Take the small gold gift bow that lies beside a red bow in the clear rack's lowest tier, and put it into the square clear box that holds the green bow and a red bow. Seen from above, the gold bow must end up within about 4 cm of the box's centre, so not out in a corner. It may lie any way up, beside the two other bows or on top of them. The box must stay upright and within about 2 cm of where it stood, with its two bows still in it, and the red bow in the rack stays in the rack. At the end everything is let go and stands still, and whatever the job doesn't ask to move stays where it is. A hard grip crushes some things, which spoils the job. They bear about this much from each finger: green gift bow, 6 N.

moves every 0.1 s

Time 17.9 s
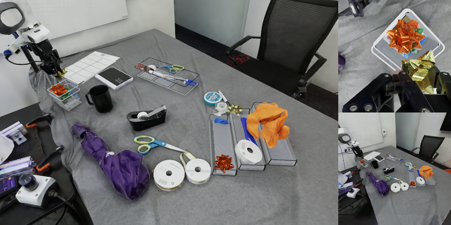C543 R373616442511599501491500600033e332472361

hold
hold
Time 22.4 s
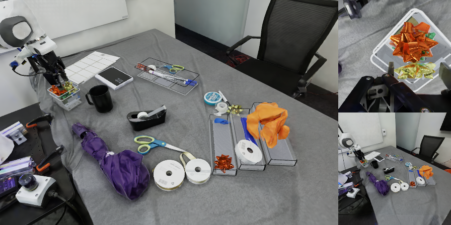C543 R374626440510599501491500600068e339473371

R500470500499499500506
R501448501500499500520
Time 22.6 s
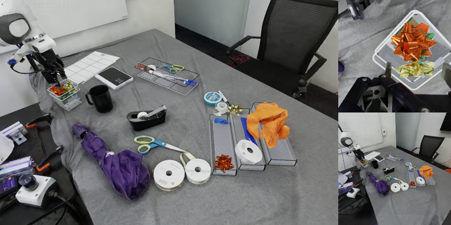C543 R373622440510600500491501600075e336473367

R502429501501499500515
R502441501501499499513
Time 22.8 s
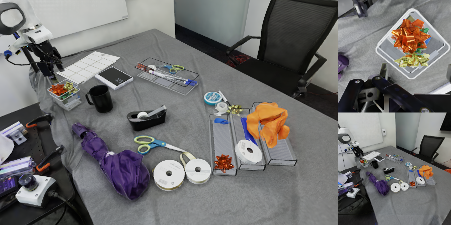C543 R374613440510599500491501600087e330473359

R501461501
R500483499
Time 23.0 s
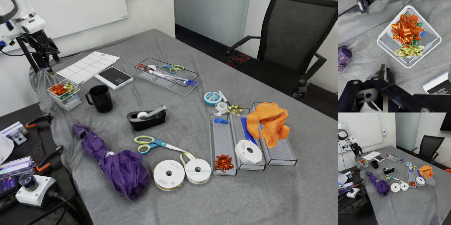C543 R374606440512599501491500600089e326473353

R500497498
R501503498
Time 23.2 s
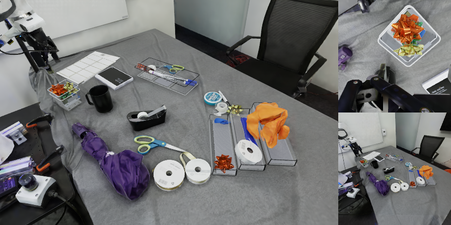C543 R374606440512599501491500600089e325473351

R501504500
R501503501
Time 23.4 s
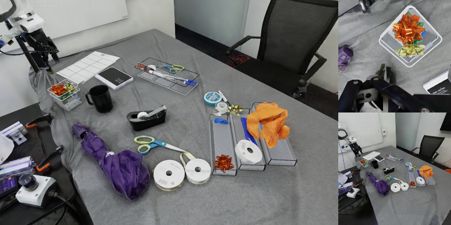C543 R374606440512599501490500600089e325473351

R500502502
R500502502
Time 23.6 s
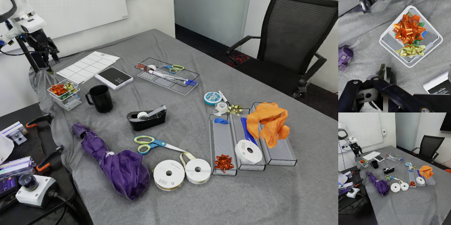C543 R374606439511599501490500600089e325473351

R500501503
R500500503
